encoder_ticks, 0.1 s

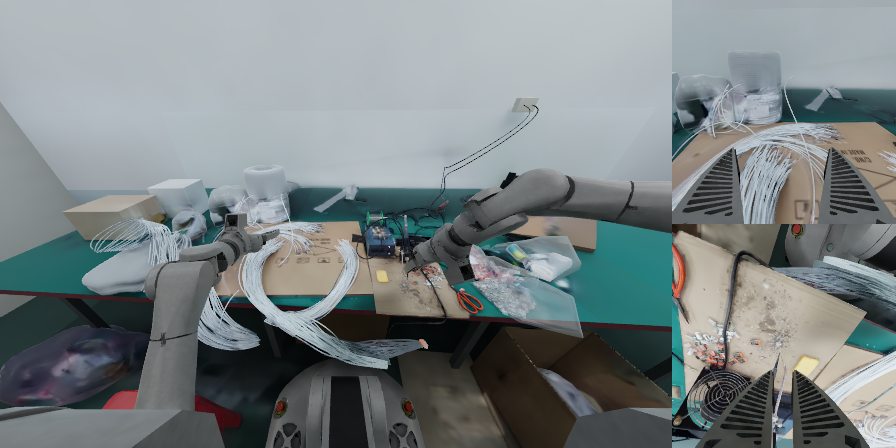R joints 29 -83 -107 -130 -59 45 41, 362 -228 112, 46 16 -87, -33 94 0, 24. L joints 72 6 -13 -135 -4 64 -10, 499 318 180, 94 1 -35, 1 -100 0, 118. Base. Camera -118 23 573, 86 1 -50, 0 -100 -1
2381,1100,833,569,1375,2566,2510,24,2872,2118,1901,509,2003,2775,1932,118,0,0,2048

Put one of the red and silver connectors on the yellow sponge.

2378,1062,845,606,1241,2625,2351,24,2872,2118,1901,509,2003,2775,1932,118,0,0,2048
